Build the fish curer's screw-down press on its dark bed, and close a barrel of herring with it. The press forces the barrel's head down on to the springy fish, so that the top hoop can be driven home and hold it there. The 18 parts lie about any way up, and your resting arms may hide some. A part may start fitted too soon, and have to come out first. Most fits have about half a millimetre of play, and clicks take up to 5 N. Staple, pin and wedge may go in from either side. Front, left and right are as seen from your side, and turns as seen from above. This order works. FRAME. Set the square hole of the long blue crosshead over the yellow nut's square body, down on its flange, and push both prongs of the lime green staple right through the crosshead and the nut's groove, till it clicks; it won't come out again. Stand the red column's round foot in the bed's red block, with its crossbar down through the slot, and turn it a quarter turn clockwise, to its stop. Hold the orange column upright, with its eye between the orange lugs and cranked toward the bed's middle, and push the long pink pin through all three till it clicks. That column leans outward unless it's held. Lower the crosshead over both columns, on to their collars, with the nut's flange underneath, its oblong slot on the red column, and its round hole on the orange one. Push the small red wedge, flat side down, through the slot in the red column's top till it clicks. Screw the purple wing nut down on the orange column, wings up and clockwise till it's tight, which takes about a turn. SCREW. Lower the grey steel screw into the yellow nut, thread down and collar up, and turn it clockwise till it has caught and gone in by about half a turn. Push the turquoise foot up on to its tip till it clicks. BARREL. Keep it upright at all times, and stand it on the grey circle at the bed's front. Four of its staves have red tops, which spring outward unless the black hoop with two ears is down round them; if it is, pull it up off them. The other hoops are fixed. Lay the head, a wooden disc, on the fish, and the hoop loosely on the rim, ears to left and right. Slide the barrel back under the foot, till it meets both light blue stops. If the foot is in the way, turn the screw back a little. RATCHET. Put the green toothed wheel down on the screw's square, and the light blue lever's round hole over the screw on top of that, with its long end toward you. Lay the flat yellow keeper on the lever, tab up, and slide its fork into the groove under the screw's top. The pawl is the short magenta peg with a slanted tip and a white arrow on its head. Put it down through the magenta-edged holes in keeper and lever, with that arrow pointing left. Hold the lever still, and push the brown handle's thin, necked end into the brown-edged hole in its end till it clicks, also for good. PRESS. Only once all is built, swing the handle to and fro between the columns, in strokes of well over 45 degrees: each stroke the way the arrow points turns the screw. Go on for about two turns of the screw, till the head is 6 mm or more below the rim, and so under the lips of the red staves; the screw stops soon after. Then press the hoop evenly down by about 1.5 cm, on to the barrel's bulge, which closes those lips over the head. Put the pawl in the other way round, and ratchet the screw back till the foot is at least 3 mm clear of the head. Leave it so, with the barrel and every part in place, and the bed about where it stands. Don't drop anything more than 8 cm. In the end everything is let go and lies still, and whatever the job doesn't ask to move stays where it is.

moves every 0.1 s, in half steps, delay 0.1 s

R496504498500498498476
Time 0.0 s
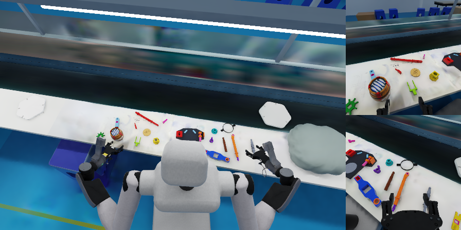C562 R615784337471560574593501536070e583757227 L403783346534558574591499459071e428755230

R492508498498494498476
R482520495496486496483e531464478
R476528491494480494500e545452474
R463546480486472491500
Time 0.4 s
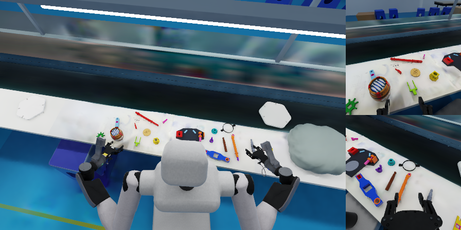C562 R611787336467562571590499544047e587753225 L403783346534558574591499459071e428755230

R455552482485466489500
R447558483488458491500e564450499
R443564481488454491500e576442506
R441570473486452491500
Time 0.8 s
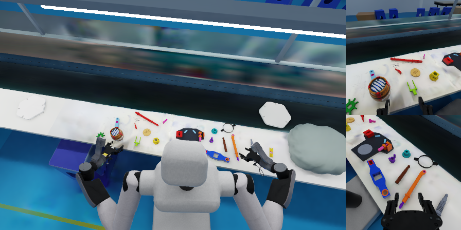C562 R601797334454570555574496567047e598745225 L403783346534558574591499459071e428755230

R439568475488452493500
R445560481490456495500e570460540
R451552486492460496500e575456548
R461546480492466496500
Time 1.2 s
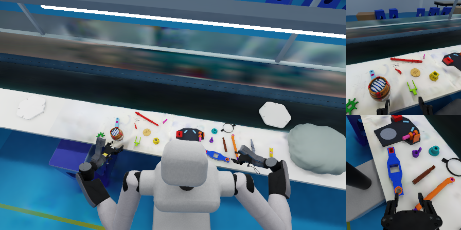C562 R591808331444574537553498585047e609739230 L403783346534558574591499459071e428755230

R469538484494472496500
R482522495498482498500e536478532
R488514499498490500500e531472528
R498510492496494498500
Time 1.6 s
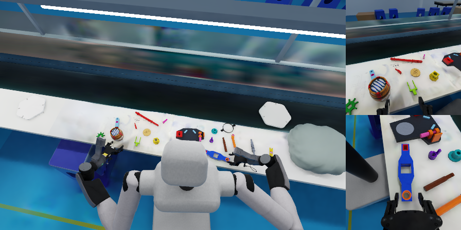C562 R585814329440576525538500593047e617734238 L403783346534558574591499459071e428755230

R500506494
hold
hold
hold
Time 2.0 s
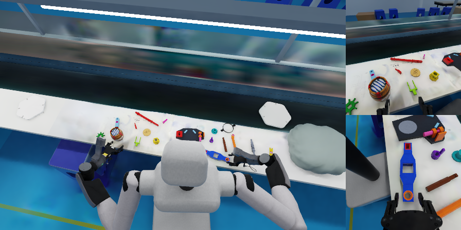C562 R585815328440577523537500593047e619733239 L403783346534558574591499459071e428755230

hold
R498506500
R494510502
R486518507
R481526511
R479526511e509502518
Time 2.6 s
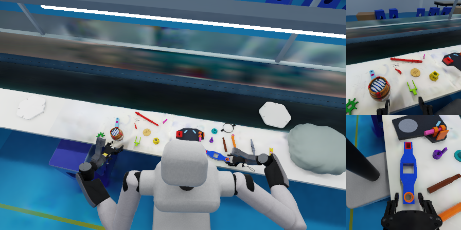C562 R583818328440577523537501593047e620733240 L403783346534558574591499459071e428755230

R483522511e507502516
R486516505
R490514505
R494506504
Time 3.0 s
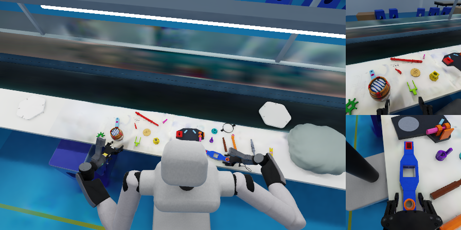C562 R580822330440577523536501593047e621735243 L403783346534558574591499459071e428755230

R498502504
R500500504502502500460
R500500502502502500460
R500500500500500500465
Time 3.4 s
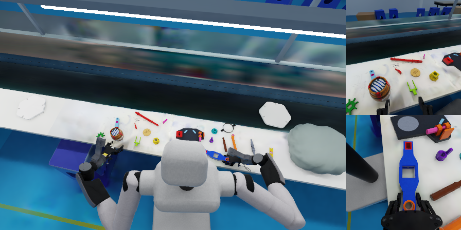C562 R579822330440577523537501593032e620735243 L403783346534558574591499459071e428755230

R500500500500500500473
R500500500500500500473
R500500500500500500473
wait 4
R500490500
R500482500
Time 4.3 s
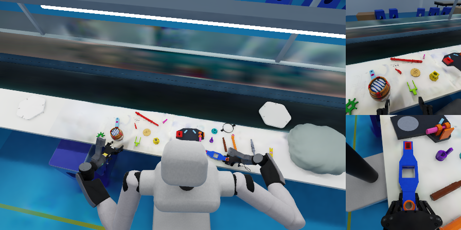C562 R580822330440577523537501593028e620735243 L403783346534558574591499459071e428755230

R492458502
R488440503
R449450517502490500490
R413470528500484498490
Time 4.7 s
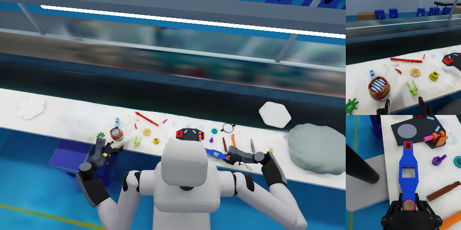C562 R576814331441577522536501593028e621733244 L403783346534558574591499459071e428755230

R384478542502480500490
R374478548504478500490
R368480551502478500490
R369478557504478500490
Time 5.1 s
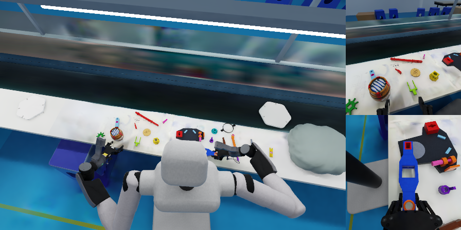C562 R553812338439579513524503597028e623739259 L403783346534558574591499459071e428755230

R367474561506478502490
R363472561506480504490
R365474559504480504490
R365476555504480504490
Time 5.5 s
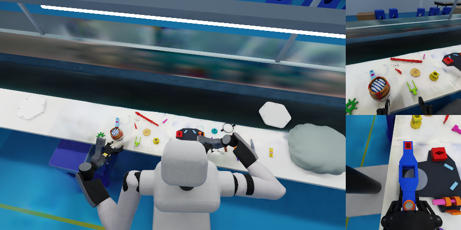C562 R528810347438579505510502600028e614754278 L403783346534558574591499459071e428755230

R365478555504480504490
R365478553502478504490
R367478553502480504490e416508622
R367478553502480502490e414492621
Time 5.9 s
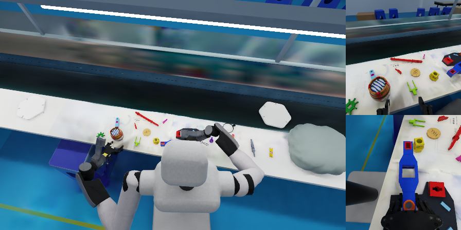C562 R502807357437577496496501600028e597762299 L403783346534558574591499459071e428755230

R371482553502480502490
R368480551502480502490
R402500537502484502490
R431518526502490502490e444478549
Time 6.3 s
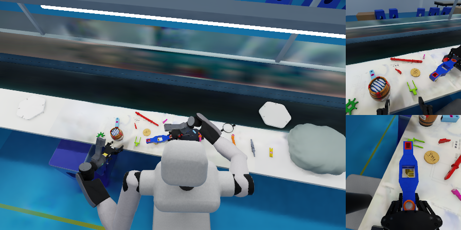C562 R481806365437577490484501599028e582760316 L403783346534558574591499459071e428755230

R471530514e479484527
R492524506
R500512504
hold
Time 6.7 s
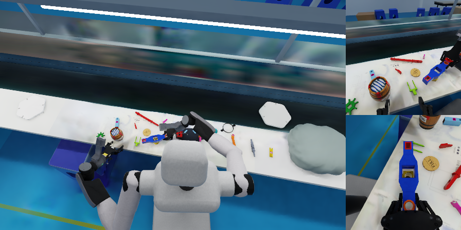C562 R475810367437577488482500598028e576758321 L403783346534558574591499459071e428755230

hold
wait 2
R500502500
R500506502
R500508502
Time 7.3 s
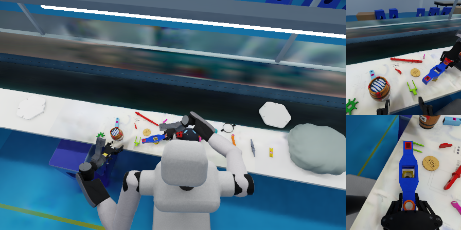C562 R475811367437577488482500598028e576758321 L403783346534558574591499459071e428755230

R500506500
R500506500e506490508
R500508500e508490508
R506510504
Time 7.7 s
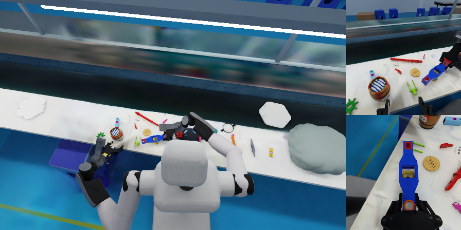C562 R474812367437576488482500598028e576758321 L403783346534558574591499459071e428755230

R504506504
R502506502
R502508502
R502510500
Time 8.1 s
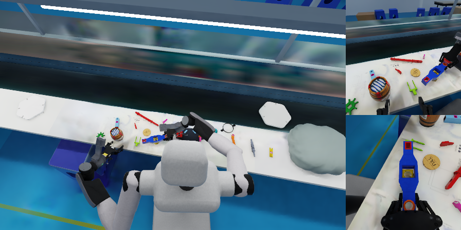C562 R475813368437577488482500598028e576757322 L403783346534558574591499459071e428755230

R500510498
R500510498e504494506
R500510498e504492506
R504508504
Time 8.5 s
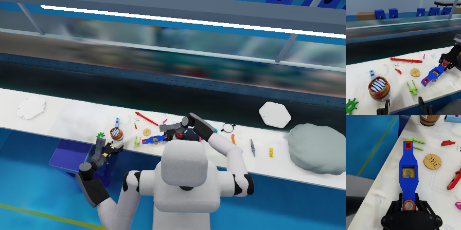C562 R474815367437577488482500598028e576757322 L403783346534558574591499459071e428755230

R504508504
R502506502
R500506500
R500508500
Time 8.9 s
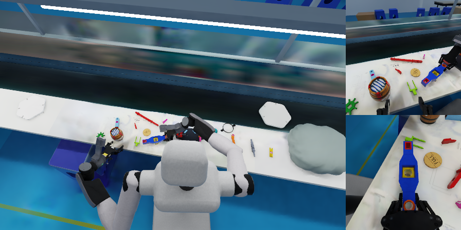C562 R475816368437577488482500598028e576756322 L403783346534558574591499459071e428755230

R500510500
R500510498
R500508498
R500508498
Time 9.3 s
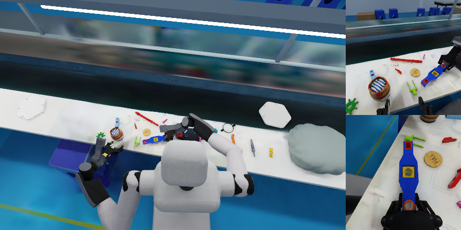C562 R475818368437577488482500598028e576757322 L403783346534558574591499459071e428755230

R500508500
R500508498
R500506498
hold
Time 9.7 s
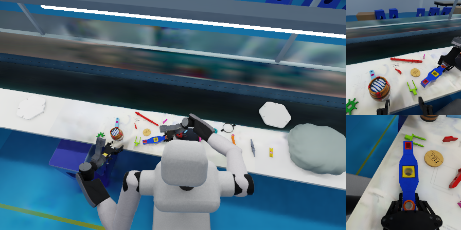C562 R475819368437577488482500598028e576757322 L403783346534558574591499459071e428755230

hold
hold
L502500500496500500461
L504502502494502500461
L510504505486504499473e452466492
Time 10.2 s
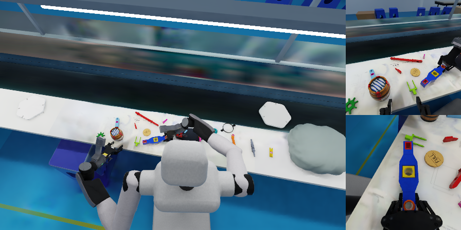C562 R474819368437577488482500598028e576757322 L403783346534559574591498460050e426754230

L514506505480504497492e434454495
L520512505470508500500
L524512507464510498500
L533514514458510498500
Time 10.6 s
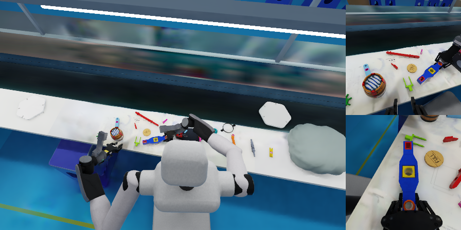C562 R474819368437577488482500598028e576757322 L407785347538571559590488458033e412746234

L535520518454508498500e392442574
L547550528454498502500e416468582
L554582529454488508500
L557582527463484518500
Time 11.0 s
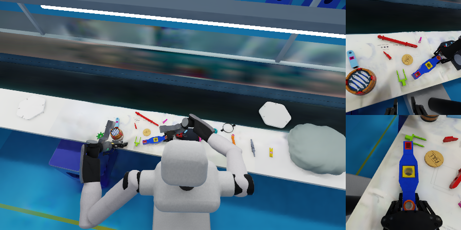C562 R474819368437577488482500598028e576757322 L413793351537585537591476465033e397740246

L539574518468486532500
L524580507466484540500e434430618
L526588499460482546500e453460637
L516584493460484546500e471480636
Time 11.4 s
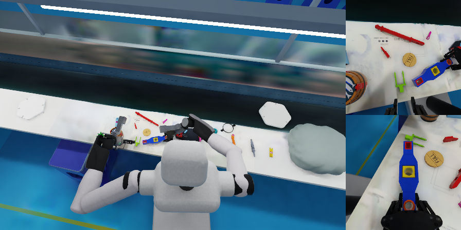C562 R474819368437577488482500598028e576757322 L422802357527592529595480475033e389735260

L505576490462484546500e485496629
L495558486468488540500e491496607
L491540488476494533500e496494584
L490518497487498521500e499494550
